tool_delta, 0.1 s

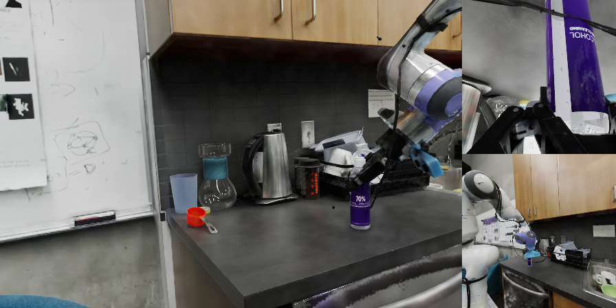R 292 179 768, -69 69 22, -29 2 -96, 47. Camera 291, -1 11 99, 100 6 0

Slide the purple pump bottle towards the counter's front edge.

R493500505498498501461
